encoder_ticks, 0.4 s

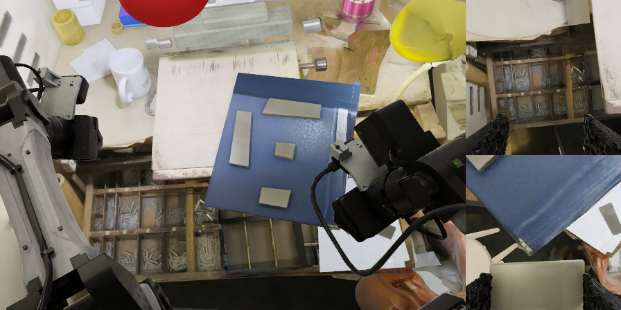R joints 33 61 63 -74 -7 -3, 165 -97 181, 19 27 -94, 62 -78 -10, 60. L joints 34 73 79 -71 16 30, 258 352 232, 48 -1 -88, 0 -100 1, 50. Camera -111 24 816, 51 11 -86, 7 -99 -8
2427,2744,2765,1211,1972,2009,60,2439,2881,2943,1243,2235,2393,50

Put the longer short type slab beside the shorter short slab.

2556,2870,2925,1195,2092,2319,19,2439,2881,2943,1243,2238,2393,50
